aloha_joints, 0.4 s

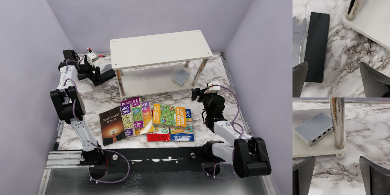R joints 3 64 16 42 0 0, 345 -282 146, 99 7 -12, 7 -100 0, 78. L joints 16 116 98 -41 52 49, 482 323 146, 50 -68 -54, -78 -62 6, 86. Camera -146 52 945, 49 -2 -87, -3 -100 0
[0.273, 2.028, 1.705, -0.711, 0.913, 0.857, 0.99, 0.047, 1.109, 0.271, 0.740, -0.003, -0.006, 0.90]

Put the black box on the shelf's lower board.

[0.283, 2.195, 1.849, -0.681, 0.984, 0.915, 1.00, 0.047, 1.109, 0.271, 0.740, -0.003, -0.005, 0.89]
